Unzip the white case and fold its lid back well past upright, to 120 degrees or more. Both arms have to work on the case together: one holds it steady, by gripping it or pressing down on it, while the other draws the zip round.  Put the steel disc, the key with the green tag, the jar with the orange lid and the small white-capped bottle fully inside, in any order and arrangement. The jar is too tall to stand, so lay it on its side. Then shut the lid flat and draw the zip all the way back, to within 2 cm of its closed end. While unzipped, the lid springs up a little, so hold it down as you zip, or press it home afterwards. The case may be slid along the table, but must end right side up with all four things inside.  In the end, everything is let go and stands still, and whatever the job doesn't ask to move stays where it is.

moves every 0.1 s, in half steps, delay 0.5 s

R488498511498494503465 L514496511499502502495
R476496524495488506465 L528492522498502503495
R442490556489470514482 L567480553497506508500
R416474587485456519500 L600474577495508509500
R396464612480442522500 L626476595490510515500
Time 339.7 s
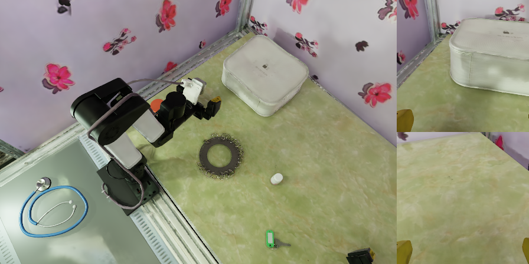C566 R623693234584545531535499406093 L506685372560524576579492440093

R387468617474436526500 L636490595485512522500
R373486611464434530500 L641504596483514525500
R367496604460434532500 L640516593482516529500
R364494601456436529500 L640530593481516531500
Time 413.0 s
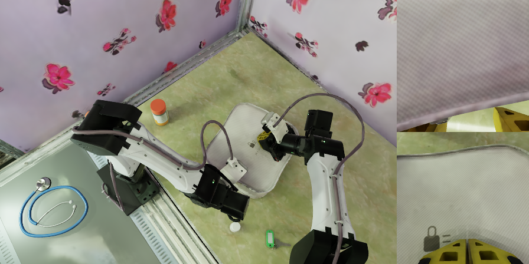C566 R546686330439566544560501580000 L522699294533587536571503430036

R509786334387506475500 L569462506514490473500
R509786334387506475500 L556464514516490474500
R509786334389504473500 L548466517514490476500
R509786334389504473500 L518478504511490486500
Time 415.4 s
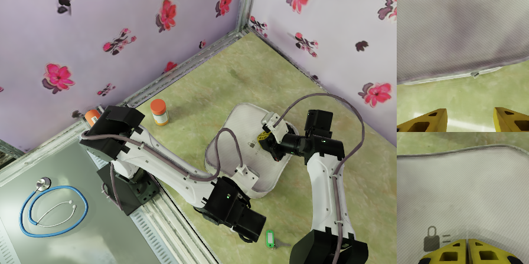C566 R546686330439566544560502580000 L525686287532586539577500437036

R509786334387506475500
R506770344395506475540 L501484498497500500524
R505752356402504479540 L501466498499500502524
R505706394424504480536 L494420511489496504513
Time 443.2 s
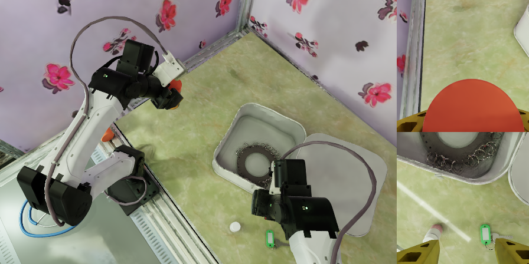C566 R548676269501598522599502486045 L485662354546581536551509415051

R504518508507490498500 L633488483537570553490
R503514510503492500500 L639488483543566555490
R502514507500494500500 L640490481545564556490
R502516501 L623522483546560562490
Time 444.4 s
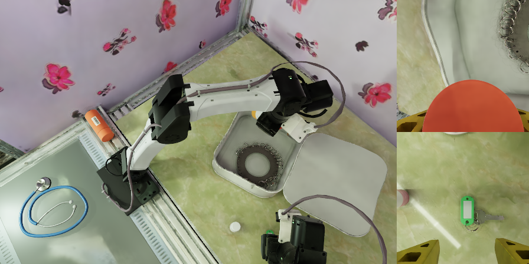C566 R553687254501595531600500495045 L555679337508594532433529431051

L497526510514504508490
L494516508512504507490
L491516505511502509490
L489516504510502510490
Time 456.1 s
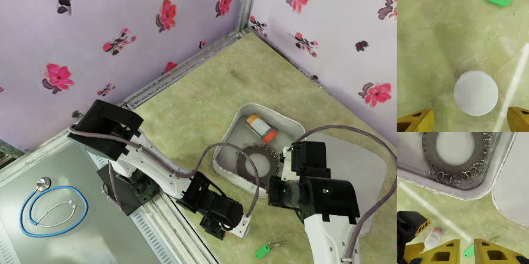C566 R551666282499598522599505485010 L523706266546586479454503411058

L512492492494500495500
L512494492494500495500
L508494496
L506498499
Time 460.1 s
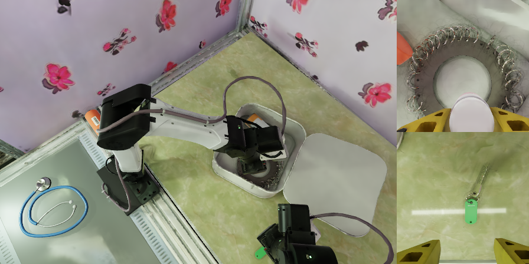C566 R548684250506599512562505422044 L547695313544590507515500401027

L520506511504496488490
L513508510503496492490
L508506509504496495490
L505506509504496495490
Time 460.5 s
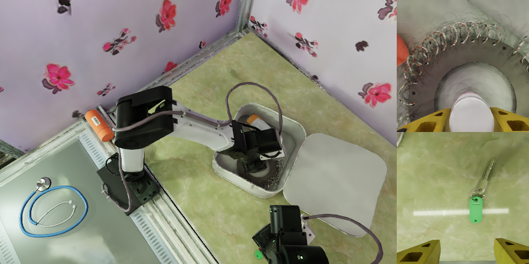C566 R547685251507599513560506420044 L549704314545589508517500401027

L505506509504496495490
L505506509504496495490
L504506508
L502506507
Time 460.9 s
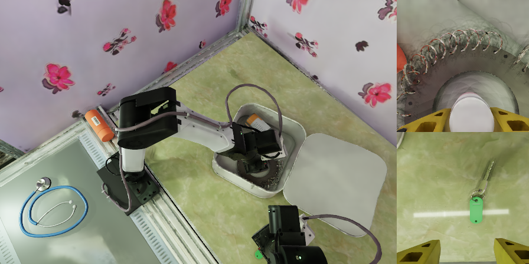C566 R547685251508599513559506420044 L550704314548587508517500402027

L499506504
L496506502
L493504502
L494504501
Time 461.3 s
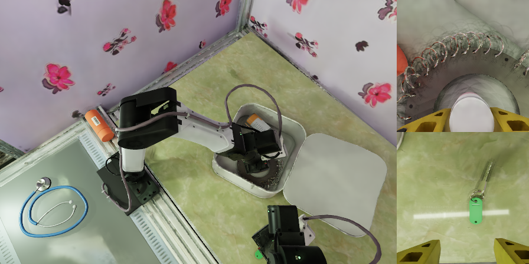C566 R547685251509599513559505419044 L551704315550586509518500402027

L494504501
R500512503 L494504501500500503517
R502524507 L494504501500500503517
R507552513 L494504501500500503513
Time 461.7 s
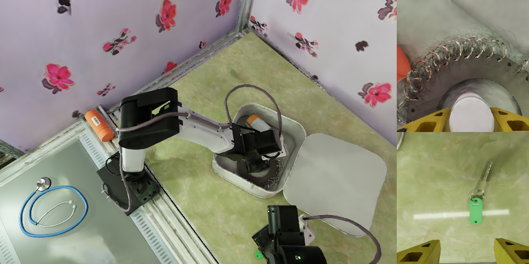C566 R547685251509599513559505419044 L552704315551586510519500402027

R511578519 L501496498
R514590521 L500478497
R513584526 L498466496
R516566525507496501500 L497434495
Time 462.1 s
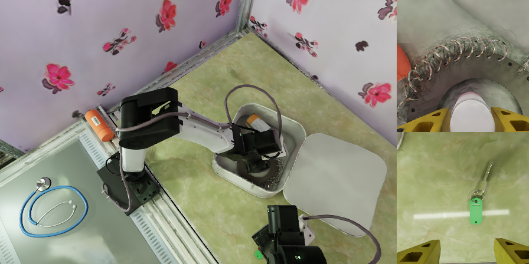C566 R547685252509599514559506419044 L551705315550586511519501402043

R514552521507498501500 L499400494
R510536516506498502500 L508386496499502492500
R508528512 L514392496500502487500
R508518503 L507428495501502493500
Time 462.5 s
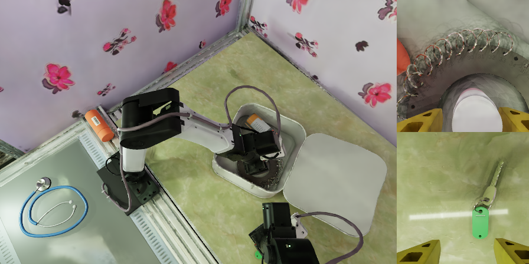C566 R547698253509599510559503419044 L550706315547587511519502402043

R507514498 L499458494
R507510495 L502466494
R506510492 L511462496501502493500
R506510492 L514460496500502490500
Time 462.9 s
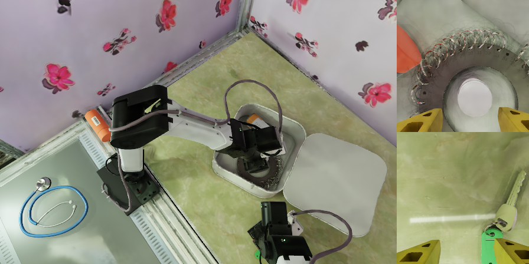C566 R548704256509599513559505420044 L550695315548587511519501402043

R505510491 L515460497500502490500
R503508492 L511470499499502492500
R499506494 L507484498
R497504498
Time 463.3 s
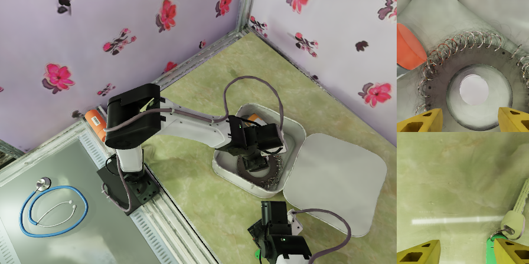C566 R548705257509599514559506420044 L548695315545589511519502402043

R497502498 L498504496
L500504497
L500504497
L500504497
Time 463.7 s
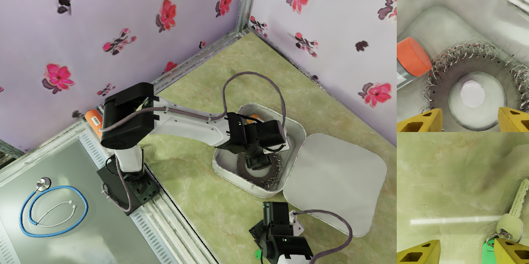C566 R549706256509599513559505420044 L550690315549586511519501402043

L500504497
L500504497
L500504497
L500504497
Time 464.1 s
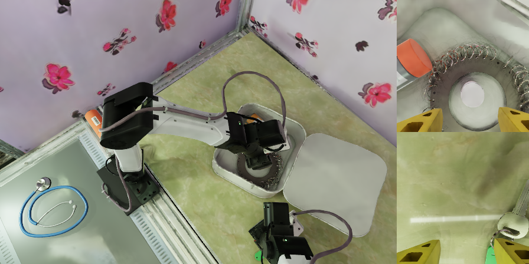C566 R549706256508599513560506420044 L550690315549586511519501402043

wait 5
R499496494496500499500
R500494490493500499500
R497490475487502500500
R495486461482502501500
R493492451483502502500
R491498450489502501500
R493506461494502501500
R494510472
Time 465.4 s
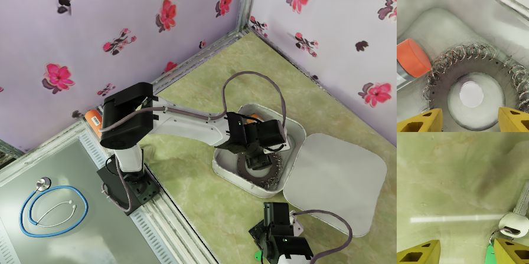C566 R549706255508599512560505420044 L550690315549586510519501402043

R495506493
R495502503
R495498506
R496498505
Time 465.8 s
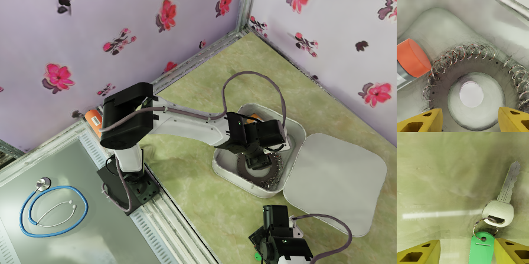C566 R549708248507600504560499420044 L550690315549586510519501402043

R496498505
R496498505
R496498505
R496498505
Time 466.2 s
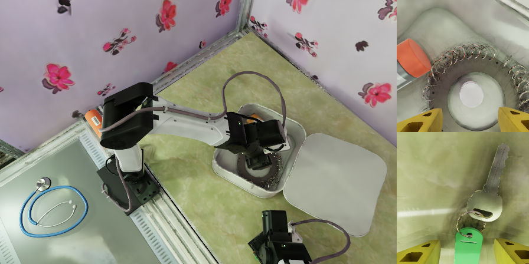C566 R549709246507600503560498420044 L550690315549586510519501402043

R496498505
R496498505
R498498503503502500495
R496498505503502500495
R498498503503502500494
R499498502503502500494
R500498500501500498494
R503498500500500497494
R503498500500500497494
R504498498500498497494
R502498497500498497494
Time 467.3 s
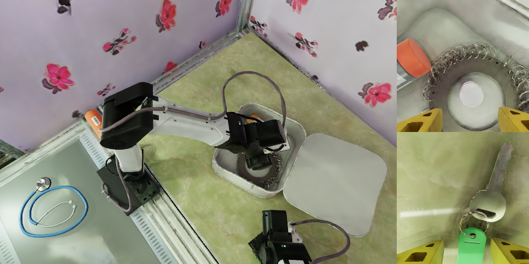C566 R548709247506600504559500419035 L550690315549586510519501402043

R501498498498498499494
R501498498498498499494
R502498497498498499494
R501498498498498499494
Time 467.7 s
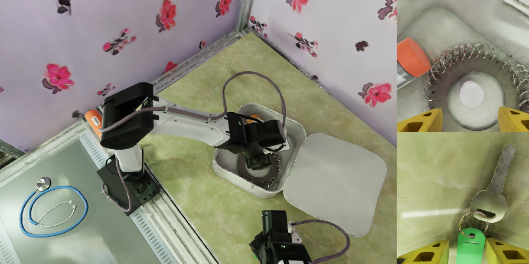C566 R548709248506600505558500419027 L549690315549587510519501402043

R500498497500500500495
R500498497500500500495
R500498497500500500507
hold
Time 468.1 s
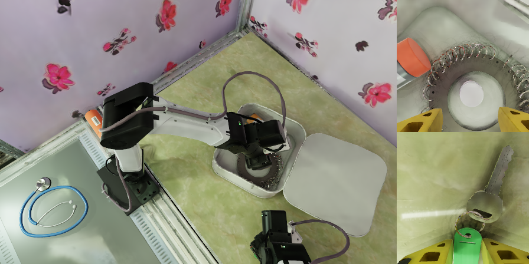C566 R548709248507600505558500419022 L549690315549587510519501402043

hold
hold
hold
hold
hold
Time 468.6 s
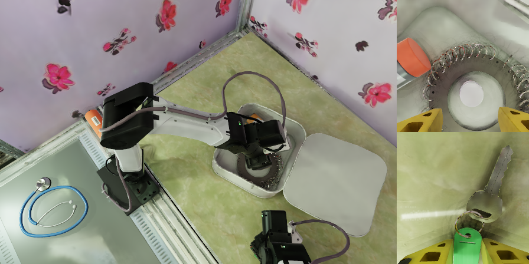C566 R548709248507600505558500419021 L549690315549587510519501402043

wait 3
R500492500 L487494507501498498500
R500484500 L472486513
R499464502 L434466529501492498500
R499446504 L406436548501488493500
R498414516502498501500 L379412560502482488500
R496388525502496501500 L359412562501480493500
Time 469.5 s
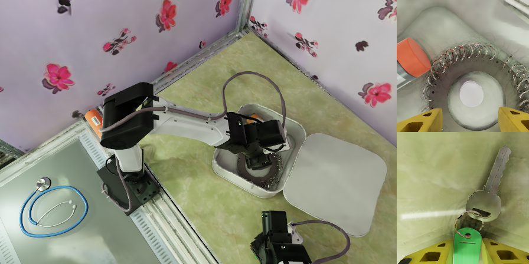C566 R548709247507600505558500419021 L549691315549587510519501402043

R492368532502490501500 L347426557500476497500
R490358528497486500500 L340438554498474503500
R485360532494482501500 L335448550497468508500
R484362536494478501500 L335450548497464508500
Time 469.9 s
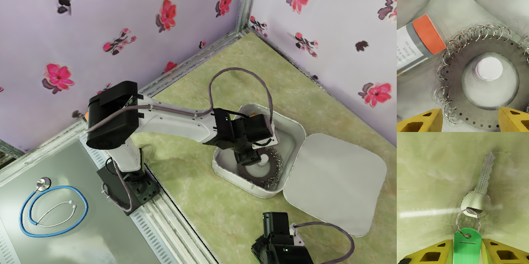C566 R548703246508600504558499419021 L537686322550585514525501403043

R478388557494468501500 L333452543495456509500
R473416579493460499500 L332452541494450508500
R466454604495454496500 L343450534493448505500
R461474623501450496500 L358442531496448502500
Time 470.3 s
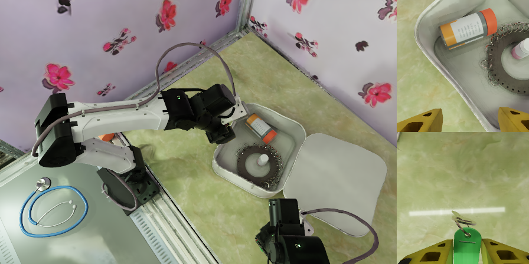C566 R547680255508599511562504422021 L515672335553581526542501409043

R461496633505448497500 L398448513497462500500
R462506644509448495500 L430462501497476500500
R463522649511448496500 L467476487497492500500
R461532653509448495500 L484482482
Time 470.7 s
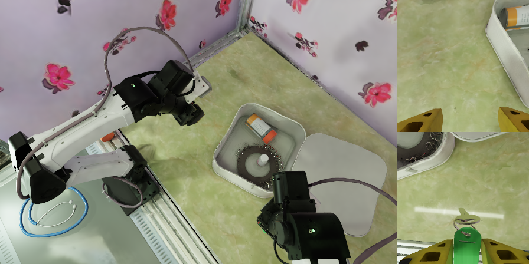C566 R544662268507599515574505433021 L489665347541582540568502427043

R463564639504452495500 L494480482
R465588625497454495500 L496478486
R474616591488464496500 L496476486
R478626572484470498500 L494476488
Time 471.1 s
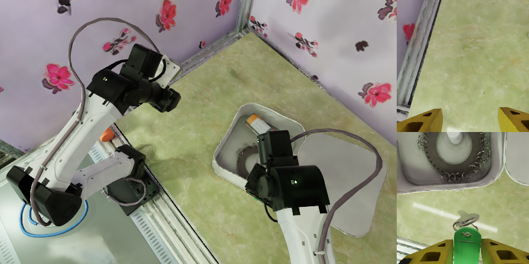C566 R538660289506598521588505453021 L476660352531583547581502442043

R484622543486480499500 L496480489
R487608536492484501500 L498490493
R489594527498490503500 L498498496
R490592533505492504500
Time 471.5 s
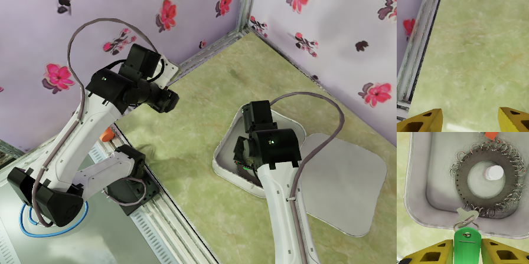C566 R533671309505597523596502472021 L476660351531583546581502441044

R490592533506494505500
R490578535511496506500
R489550543515496507500
R490536541515496507500
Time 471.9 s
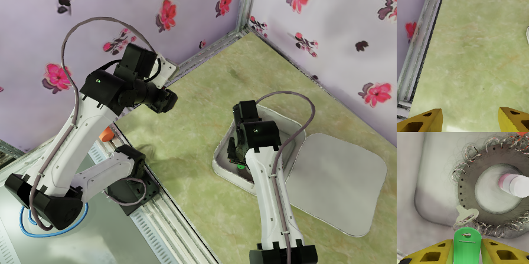C566 R533686311506599512598497479021 L475658349533582547581502441044

R490520538515496507500
R491518531511498506500
R492512527511498506500
R492510527511498506500
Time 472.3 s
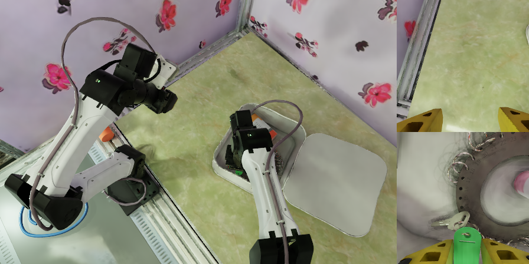C566 R532698310506599509598496480021 L475658349533582547581501441044

R491510524509498505500
R493506525509498505500
R493506522508498506500
R493506515505498504500
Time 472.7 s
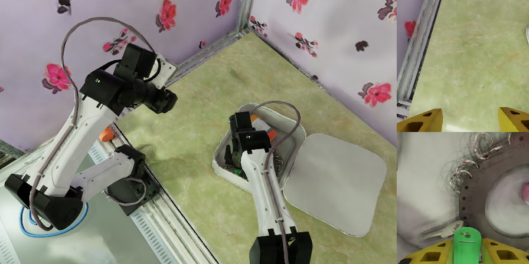C566 R532699311506599511598497481021 L475658349532582547581501441044

R495506509
R499506504
R500508503
R502506501
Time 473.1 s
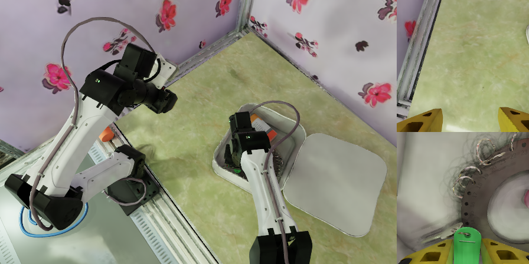C566 R532700313505599514598498481021 L475658349532582547581501441044

R502506501
R502506501
R500506500
R501504498
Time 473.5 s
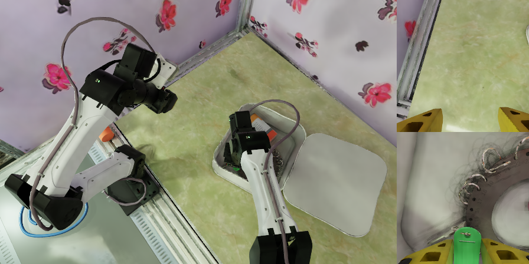C566 R531700314504599516598499482021 L475658349532582547581501441044

hold
hold
hold
hold
hold
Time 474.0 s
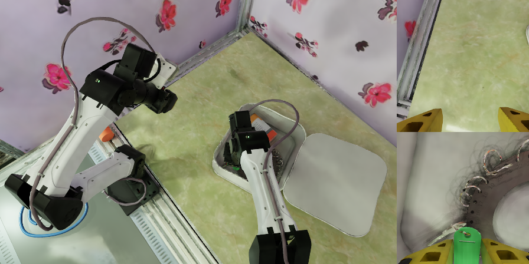C566 R531701315504599516598499482021 L475658349532582547581501441044

hold
R501500498500500500533
R501500498500500500533
R501500498500500500518
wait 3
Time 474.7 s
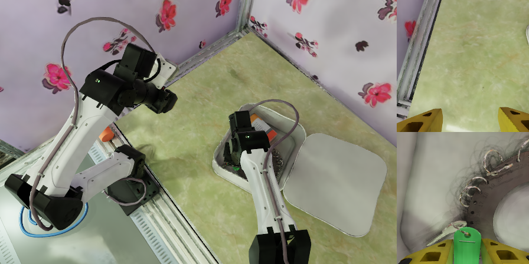C566 R531701315504599516598499482035 L475658349532582547581501441044

hold
hold
R500488497
R500476497
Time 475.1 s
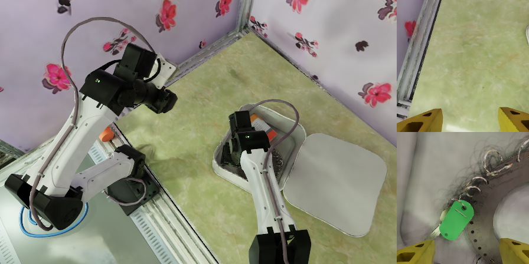C566 R531701315504599516598499482053 L475658349532582547581501441044

R501442496
R502408494500502503500
R532394456511518519500
R561402413517534536500
R591406378527550552500
R608378412554566561500
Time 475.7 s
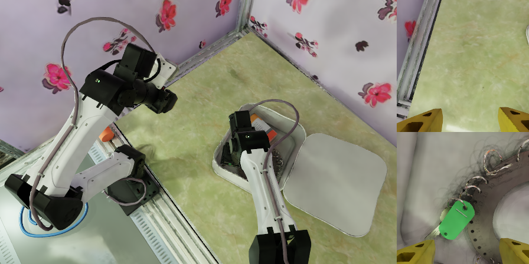C566 R531699315504599516598499482053 L475658349532582547581501441044

R602380430570568560500
R589398436572566560500
R586424433575564557500
R592436430575564554500
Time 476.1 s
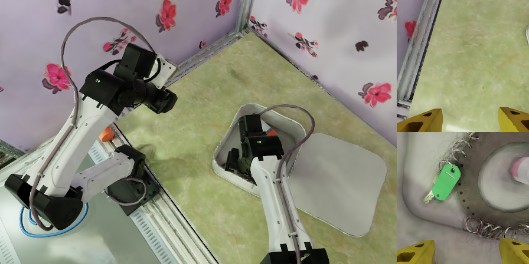C566 R538690299494599512595510470053 L475658349533582547581501441044

R597448426581562546500
R602452426584562539500
R606464421587560528500
R613470419588558518500
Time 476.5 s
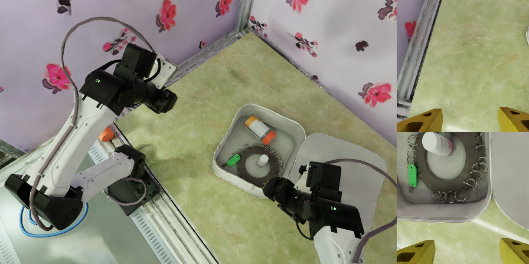C566 R557679279479588543570544444053 L475658349533582547581501441044

R611472427583550505500
R611468437579542494500
R577450502561520482500
R549442557540502478500
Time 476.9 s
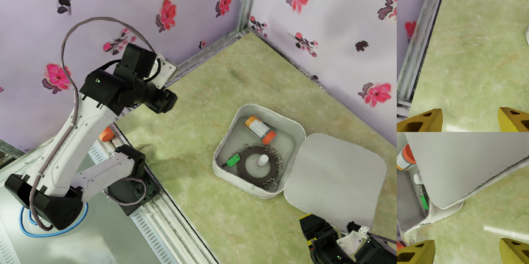C566 R575682258486566574530574440053 L475658349533582547581501441044

R525434597528490474500
R524438601522494479500
R538446594518504481500
R543448588516510482500
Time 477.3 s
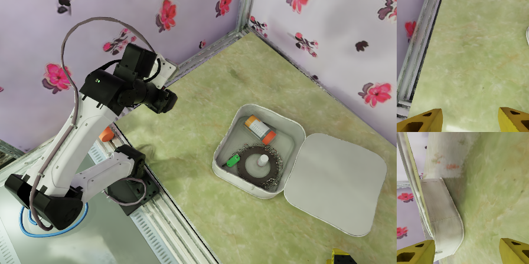C566 R591688244510541590503591458053 L475658349533582547581501441044

R539452567515512484500
R536454551514512486500
R531456532514510486500
R527458524514508486500
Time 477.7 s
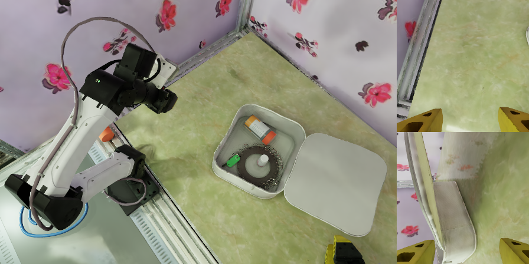C566 R591686258504535594509593465053 L475658349533582547581501441044

R524460519513506487500
R520460516513504487500
R518462516512504489500
R518462516512504489500
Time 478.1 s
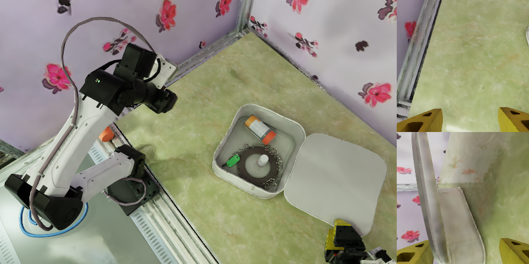C566 R593685265507534594509593466053 L475658349533582547581501441044

R514466514510502487500
R511474509507502491500
R506484505505500494500
R502492501
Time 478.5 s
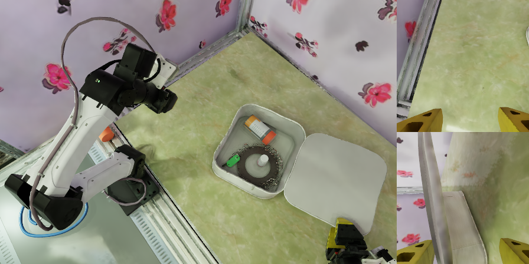C566 R594685265509533594510594466053 L475658349533582547581501441044

R500496500
hold
hold
hold
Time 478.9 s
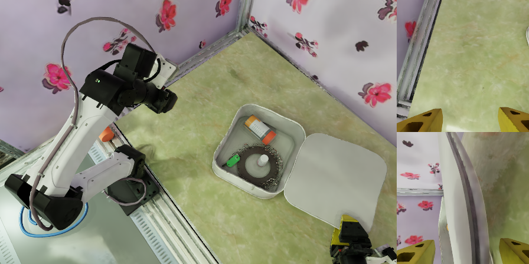C566 R596681267511529595513594470053 L475658349533582547581501441044

R494486501498498493500
R490474503497496485500
R475438506495488461500
R464412510492482440500
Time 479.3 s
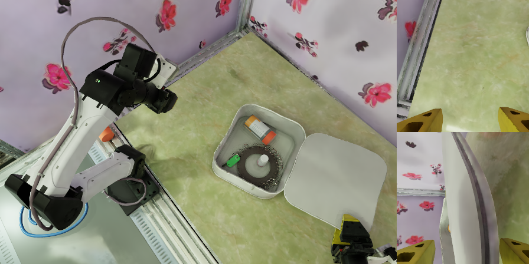C566 R596680267511528595514594470053 L475658349533582547581501441044

R444396516487478423500
R430396524484476414500
R417416531480478410500
R411436534476480407500
R406458541476480405500
R402470543477482400500
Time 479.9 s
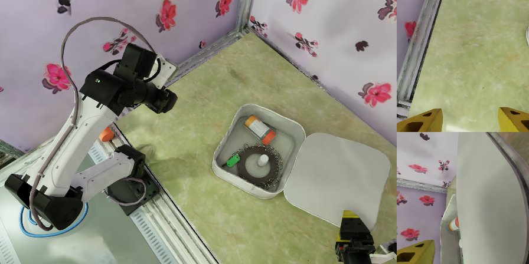C566 R591666270511525596539588473053 L475658349533582547581501441044

R403488545477482397500
R404498547479484394500
R413516546480486393500
R422528550483486389500
